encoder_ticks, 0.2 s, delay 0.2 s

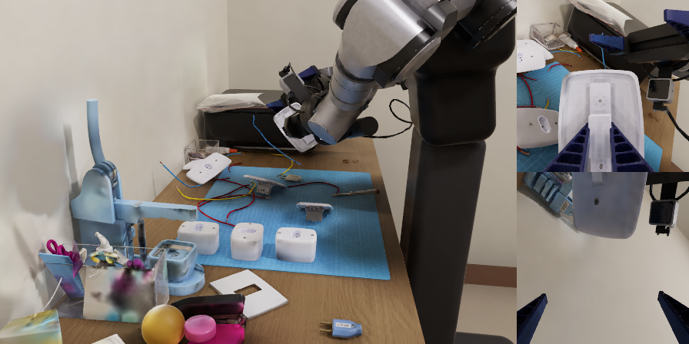R joints 0 -45 13 -102 -145 52 28, 342 -98 267, 36 93 4, -66 22 72, 102. L joints -55 73 -92 -129 -81 20 -74, 292 -4 214, 38 -89 -27, -76 -46 46, 20. Camera 209 1135 481, 15 -93 -33, -99 -16 0
2050,1539,2197,888,393,2635,2372,102,1421,2883,996,579,1126,2272,1211,20

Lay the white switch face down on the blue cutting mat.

1973,1460,2254,900,511,2598,2380,103,1307,2855,813,510,1458,2349,1685,0
